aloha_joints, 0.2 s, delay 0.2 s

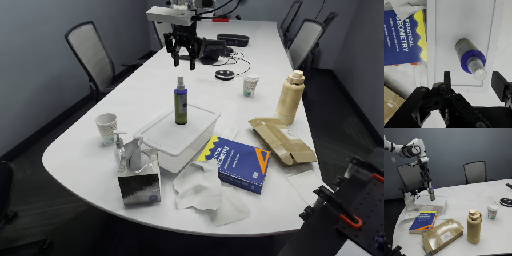R joints 39 44 -40 -78 27 113 65, 715 131 350, 0 -1 -100, 94 34 0, 56. Camera 142 573 606, 63 -53 -57, -63 -77 2
[0.680, 0.772, -0.698, -1.368, 0.466, 1.979, 1.143, 0.64]

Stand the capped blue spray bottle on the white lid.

[0.846, 0.552, -0.766, -1.734, 0.391, 2.116, 1.141, 0.65]
